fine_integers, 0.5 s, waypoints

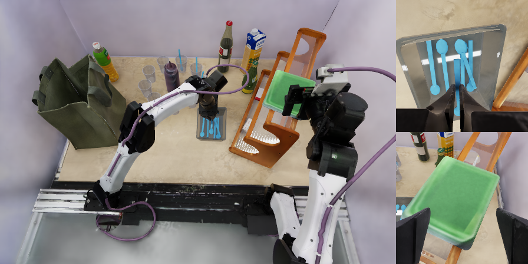R 254 -336 369, 97 -3 -24, 0 -100 9, 90. L 357 -80 76, 29 -20 -93, -6 -98 19, 5. Camera -144 -34 890, 46 1 -89, 2 -100 0
25433,-33556,36868,24135,821,18906,9040,35676,-7997,7614,29073,-521,4447,526

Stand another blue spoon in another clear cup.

25435,-33555,36873,24128,829,18923,9040,42270,-5524,14691,28041,-417,8025,0
